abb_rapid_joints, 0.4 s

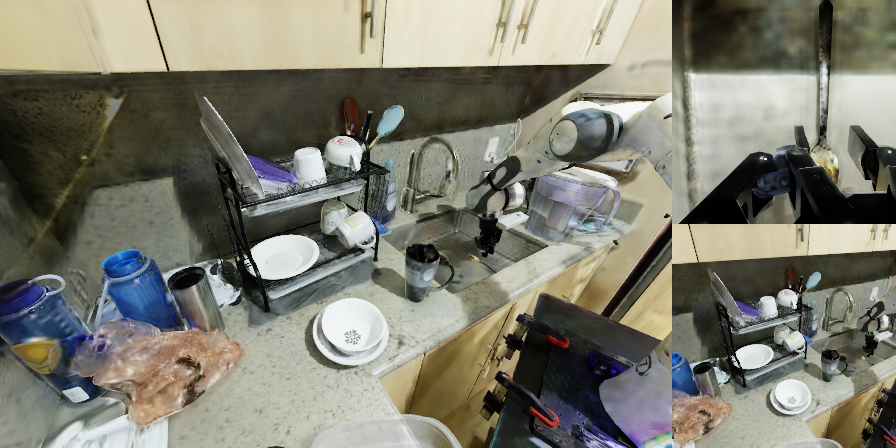R joints -47 58 -6 -87 -5 135 -26, 371 -521 68, -23 4 -97, 36 93 -4, 33. Camera 277 528 725, 57 -64 -51, -75 -66 -1
MoveAbsJ [-46.8,57.8,-6.0,-87.4,-4.6,134.9,-26.2], vmax, fine, tool0;
g_MoveTo 32.9;

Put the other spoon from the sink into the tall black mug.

MoveAbsJ [-48.5,59.5,-4.4,-85.2,-2.7,134.4,-27.5], vmax, fine, tool0;
g_MoveTo 33.6;
